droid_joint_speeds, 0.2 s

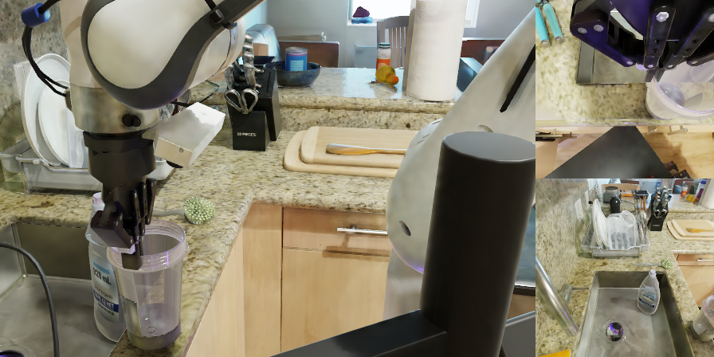R joints 41 -33 15 -158 9 127 -7, 202 293 317, 1 1 -100, 81 -59 0, 6. Camera -348 383 644, 83 -41 -39, -44 -90 0

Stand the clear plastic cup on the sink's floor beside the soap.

[0.01, 0.00, -0.01, 0.00, -0.01, -0.01, 0.00, 1.00]
